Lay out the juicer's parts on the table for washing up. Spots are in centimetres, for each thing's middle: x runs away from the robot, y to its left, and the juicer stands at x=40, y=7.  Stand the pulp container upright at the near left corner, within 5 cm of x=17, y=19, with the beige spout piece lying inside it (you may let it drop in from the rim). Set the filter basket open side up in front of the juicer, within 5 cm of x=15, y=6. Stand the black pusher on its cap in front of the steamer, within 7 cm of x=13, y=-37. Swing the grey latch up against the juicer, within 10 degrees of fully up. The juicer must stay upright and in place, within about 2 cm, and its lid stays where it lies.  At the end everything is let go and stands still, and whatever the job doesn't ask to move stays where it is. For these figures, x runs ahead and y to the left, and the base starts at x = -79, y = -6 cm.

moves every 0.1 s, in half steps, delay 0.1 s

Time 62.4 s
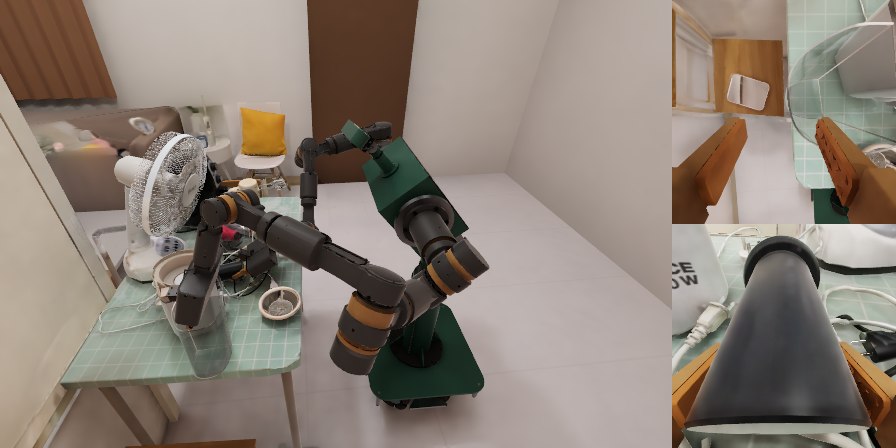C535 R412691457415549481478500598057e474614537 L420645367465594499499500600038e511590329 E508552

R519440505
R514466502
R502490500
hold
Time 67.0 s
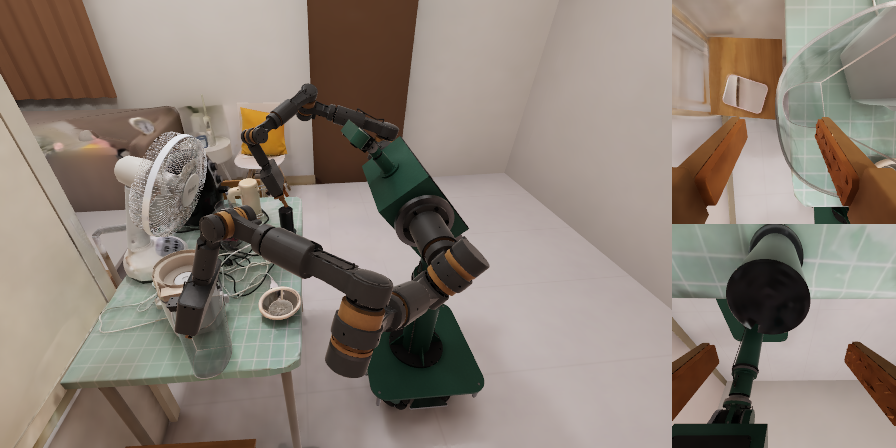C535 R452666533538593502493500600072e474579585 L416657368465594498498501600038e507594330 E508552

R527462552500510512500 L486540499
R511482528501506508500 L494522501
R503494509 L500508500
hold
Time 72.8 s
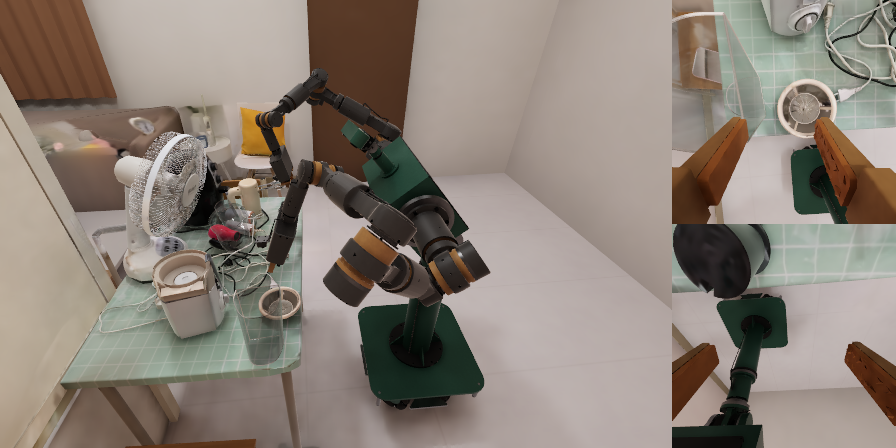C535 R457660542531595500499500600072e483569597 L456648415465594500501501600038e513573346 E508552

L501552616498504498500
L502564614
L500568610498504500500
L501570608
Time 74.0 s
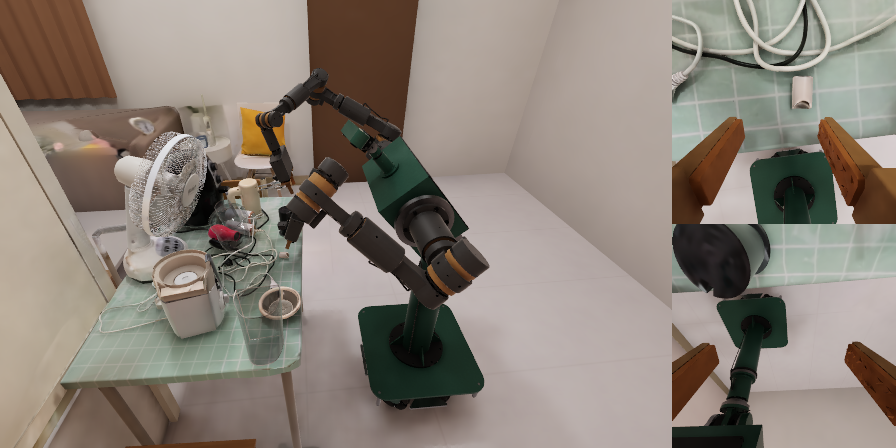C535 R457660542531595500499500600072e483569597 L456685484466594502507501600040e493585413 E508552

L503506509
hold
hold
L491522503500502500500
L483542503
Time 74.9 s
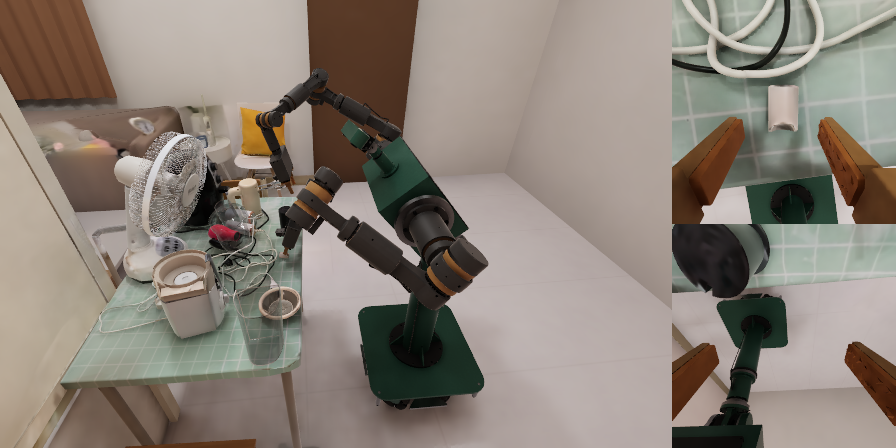C535 R457660542531595500499500600072e483569597 L452696488465594503509500600040e490594418 E508552

L490528500
L492530501
L496518501
L500506500
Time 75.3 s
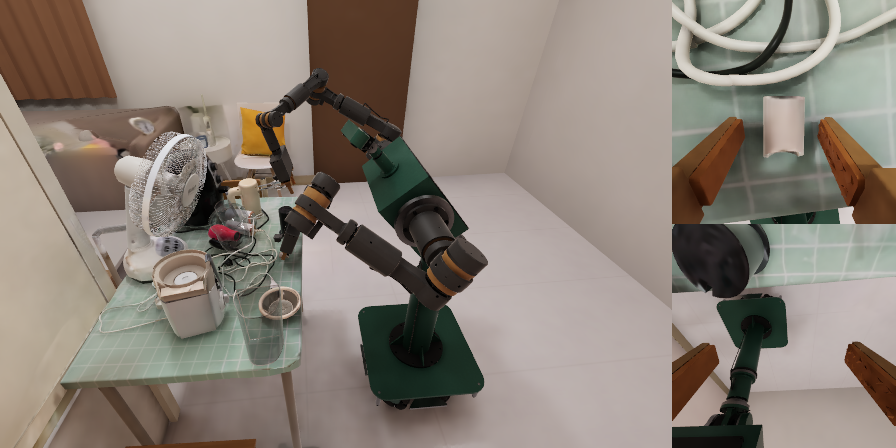C535 R457660542531595500499500600072e483569597 L450702488465594502509501600040e489597420 E508552

hold
hold
L500500500500500500469
L500500500500500500469
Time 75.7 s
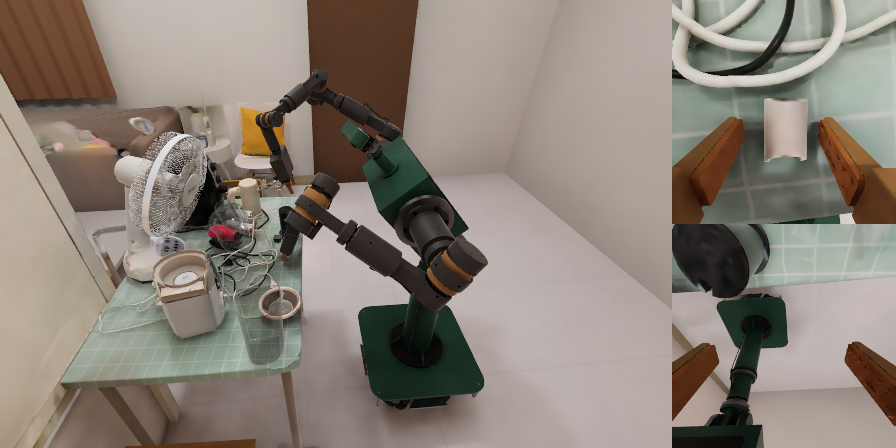C535 R457660542531595500499500600072e483569597 L450702488465594502509501600036e489598420 E508552

L500500500500500500478
L500500500500500500489
L500500500500500500489
L500500500500500500489
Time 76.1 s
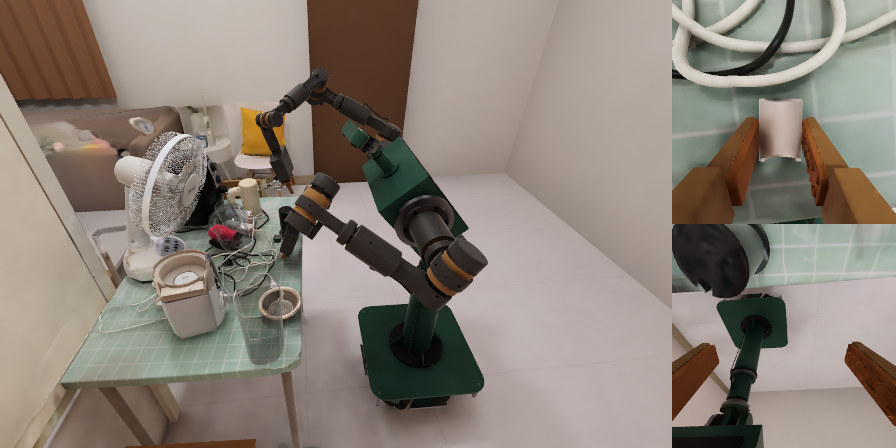C535 R457660542531595500499500600072e483569597 L450702488465594502509501600021e489597419 E508552

L502480498
L505460497
L505454497
L505452497
L502472498
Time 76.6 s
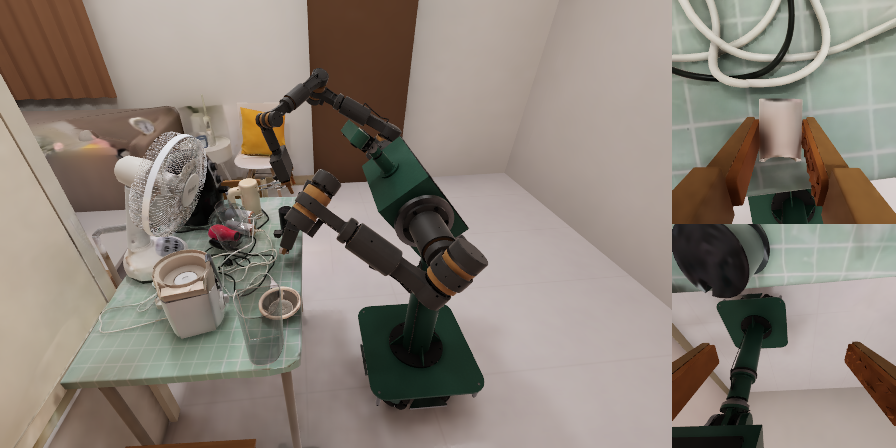C535 R457660542531595500499500600072e483569597 L451694487465594502508501600021e490594418 E508552

L498492500
hold
hold
L502482476
L503464452
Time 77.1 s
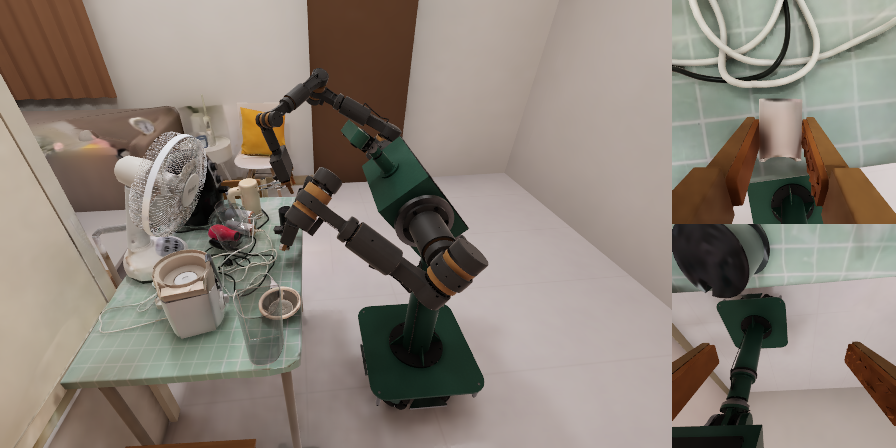C535 R457660542531595500499500600072e483569597 L451692487465594503509501600021e490592415 E508552

L498440422
L501424403
L500418396
L500418396
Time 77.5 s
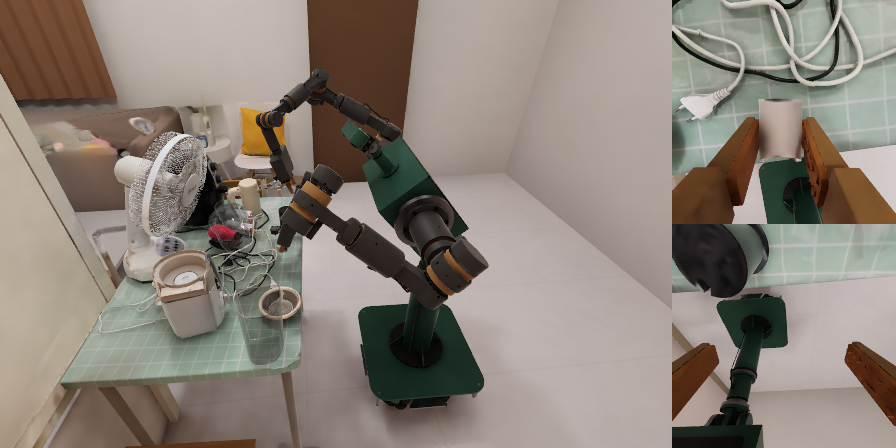C535 R457660543531595500499500600072e484569597 L452677467466594502509501600021e491582395 E508552

L500418396500500502490
L500418396
L502422395
L503424393502498502490
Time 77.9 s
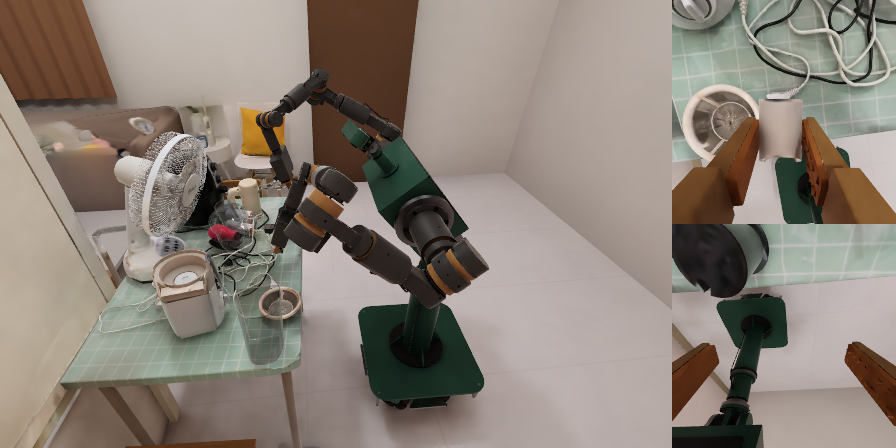C535 R457660543531595500499500600072e484569597 L452663447465594501509502600021e497576374 E508552

L501434391
L500444382
L502460376
L503474377
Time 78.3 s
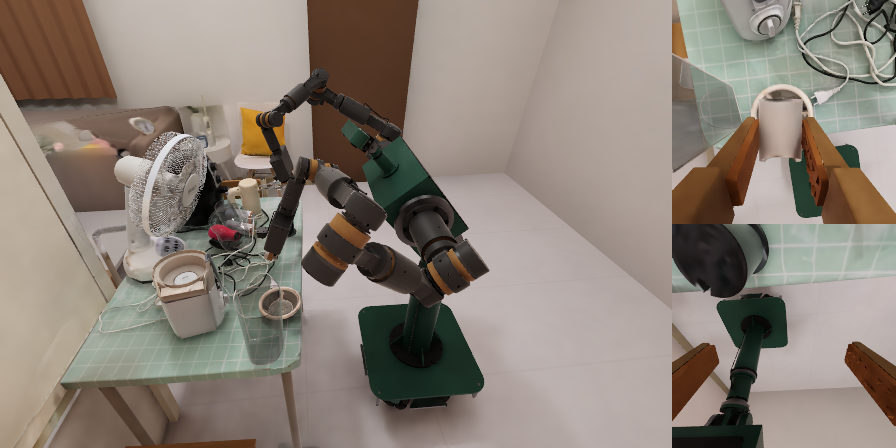C535 R457660543531595500499500600072e484569597 L453650423464593502509502600021e507575351 E508552

L504486373
L502494372502498502490
L502498395
L504500421
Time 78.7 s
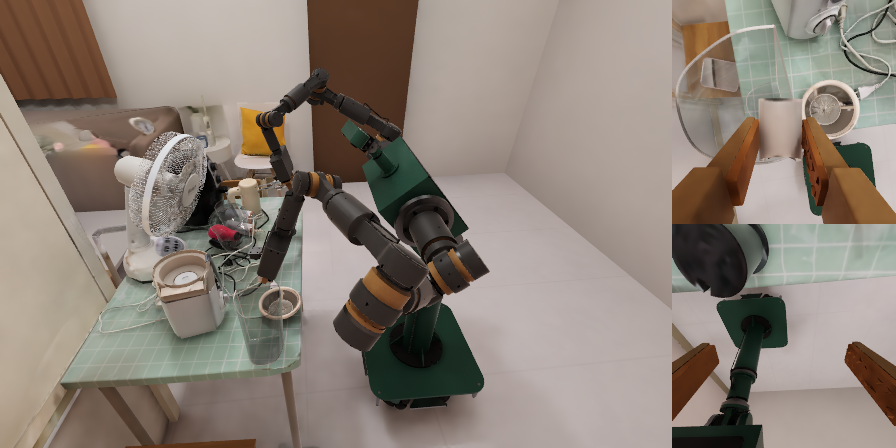C535 R457660543531595500499500600072e483569597 L454647394464593502508501600021e518583329 E508552

L501500460
L500500490
hold
hold
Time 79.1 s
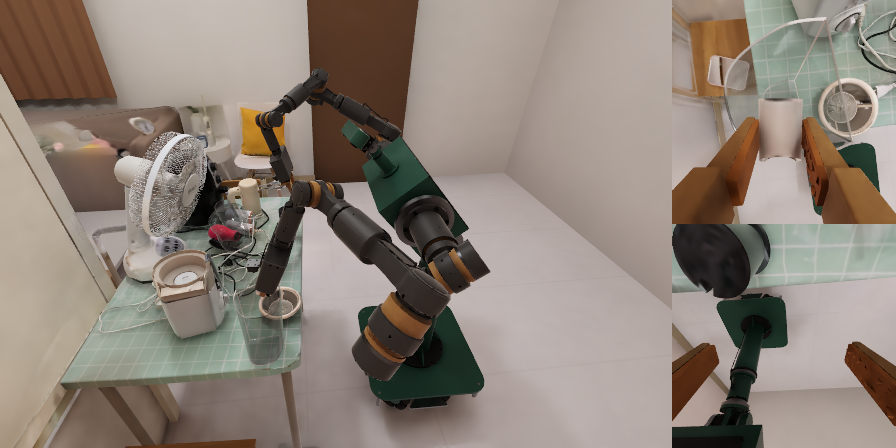C535 R457660542531595500499500600072e483569597 L455647388464593502508500600021e522587323 E508552

hold
L494518501
L487538502
L484556501
L479564502
L481560503
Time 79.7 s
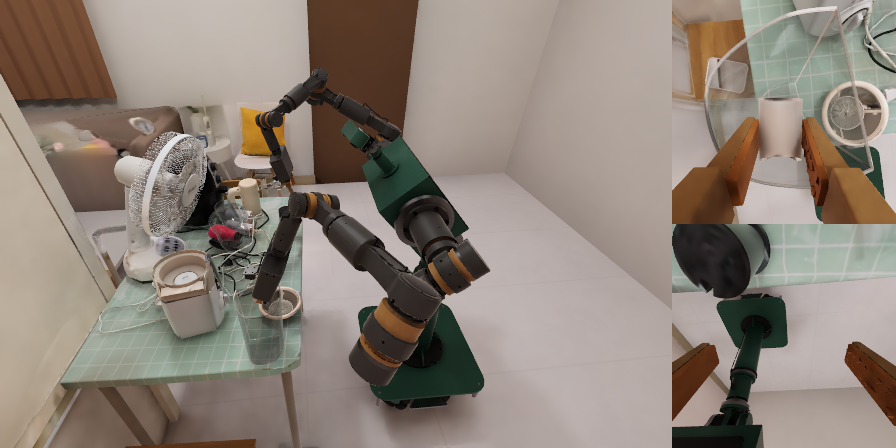C535 R457660542531595500499500600072e483569597 L451655389463593502508501600021e520589323 E508552

L486550501
L494528501
L500508500
hold
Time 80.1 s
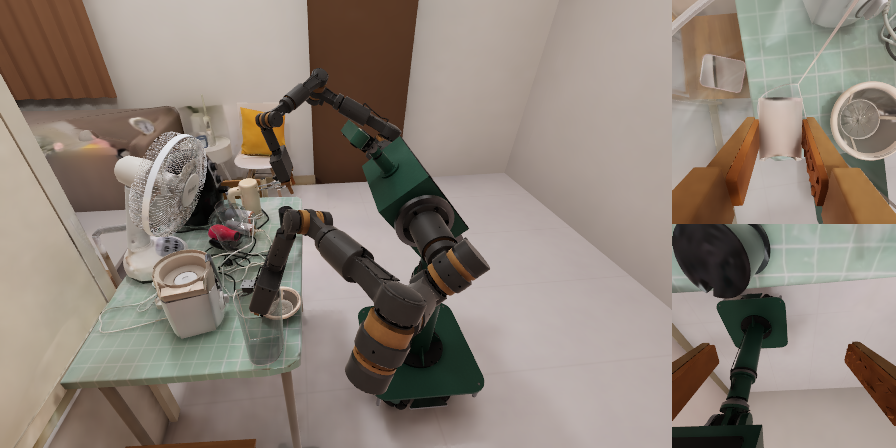C535 R457660542531595500499500600072e483569597 L449663389464593502508501600021e517593323 E508552

hold
L500500500500500500520
L500500500500500500520
L500500500500500500513
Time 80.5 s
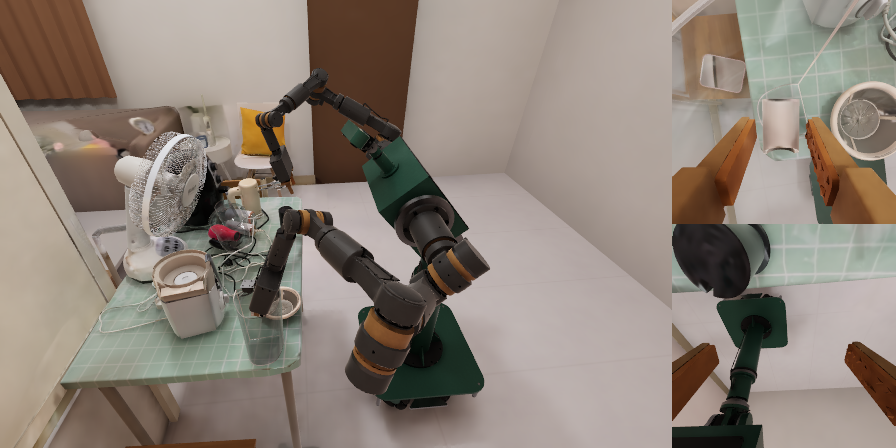C535 R457660542531595500499500600072e483569597 L449663389464593502508501600038e517593323 E508552

hold
hold
hold
hold
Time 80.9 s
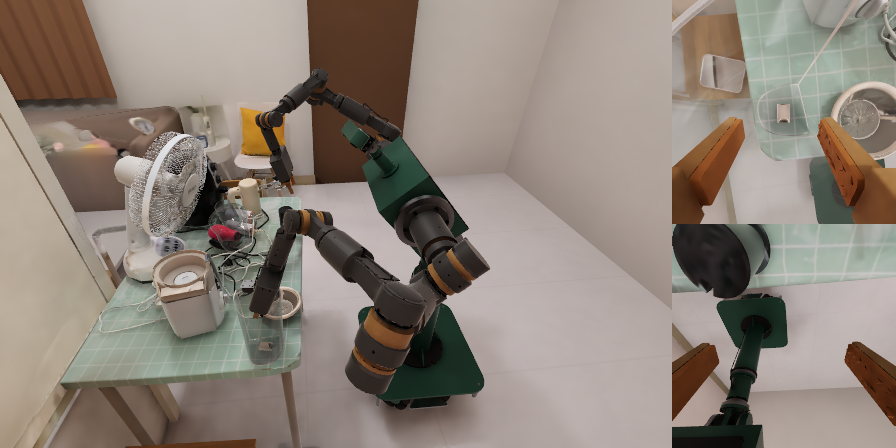C535 R457660542531595500499500600072e483569597 L449663389464593502508501600040e517592323 E508552

L508478499
L519456497
L527430499
L531414497
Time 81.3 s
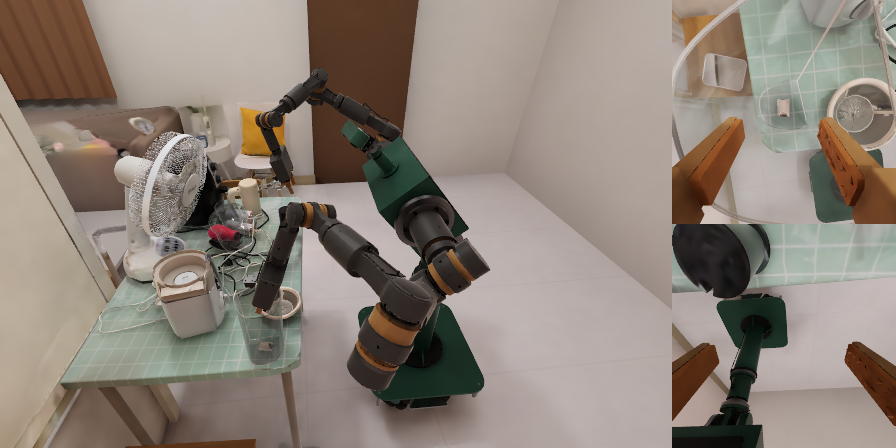C535 R457660542531595500499500600072e483569597 L452657389465593502508501600040e519590323 E508552

L525424498
L518440499
L511468498
L502492500
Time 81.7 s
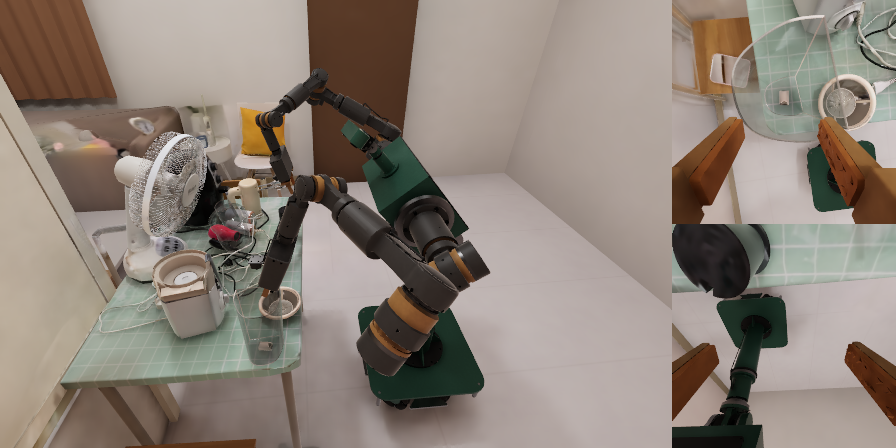C535 R457660542531595500499500600072e483569597 L457643388464593502508501600040e525584323 E508552

hold
hold
hold
hold
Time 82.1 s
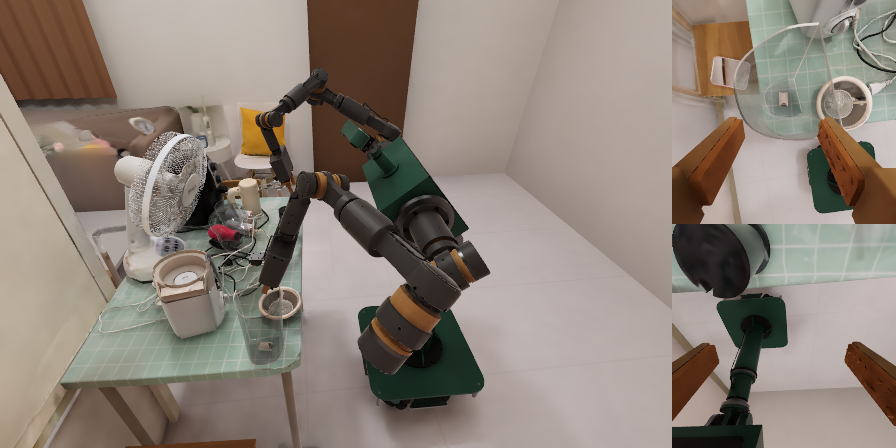C535 R457660542531595500499500600072e483569597 L457642388463593502508501600040e525584323 E508552

hold
hold
hold
hold
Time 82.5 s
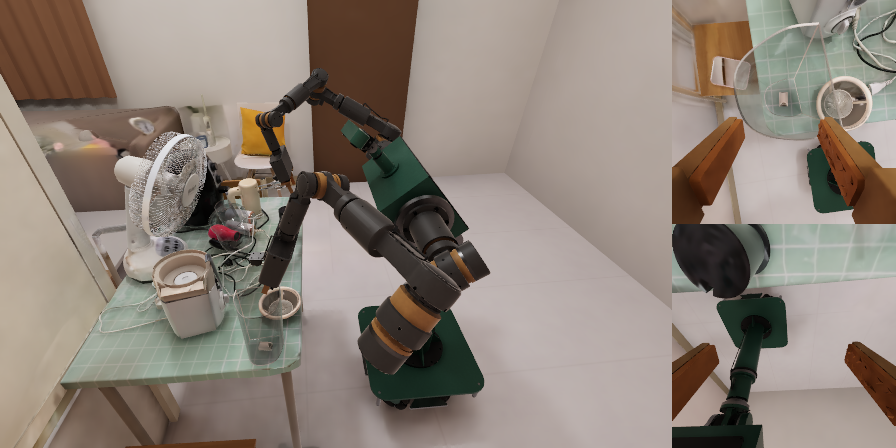C535 R457660542531595500499500600072e483569597 L457642388463593502508501600040e525584323 E508552

hold
hold
hold
hold
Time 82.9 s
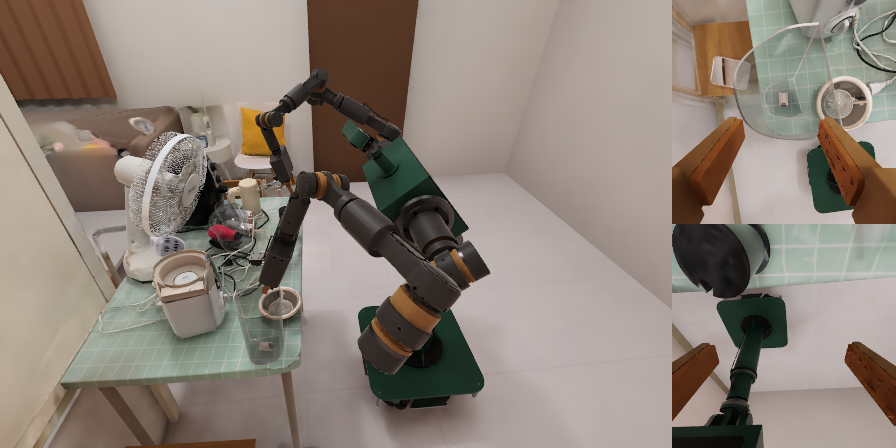C535 R457660542531595500499500600072e483569597 L457642388463593502508501600040e525584323 E508552

done
